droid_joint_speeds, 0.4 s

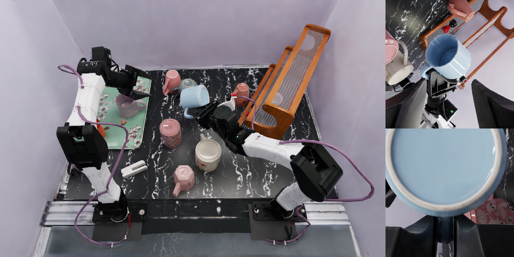R joints 45 87 48 24 13 74, 341 22 197, 83 50 -26, -2 -43 -90, 16. L joints 3 107 106 -62 43 -64, 412 190 261, 37 -67 -64, 67 -28 68, 58. Camera -179 20 953, 50 1 -86, 0 -100 -1

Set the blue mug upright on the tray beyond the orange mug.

[0.19, 0.09, -0.17, 0.59, 0.24, 0.11, 1.00, -0.05, -0.11, -0.27, 0.43, 0.24, -0.30, 0.35]
